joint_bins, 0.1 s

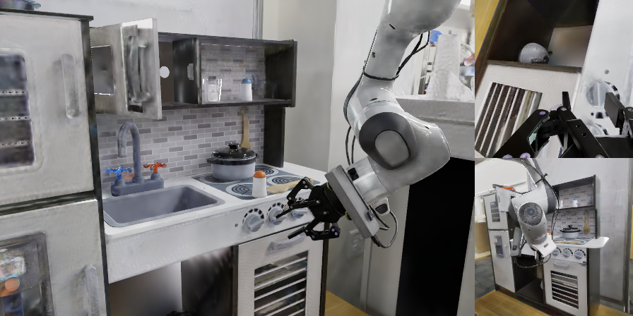R joints -13 30 -3 -130 111 134 -61, 577 -46 -38, 65 50 -58, 52 26 81, 46. Camera -2 473 273, 81 -55 -21, -56 -83 0

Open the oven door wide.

124 135 128 129 144 119 115 133
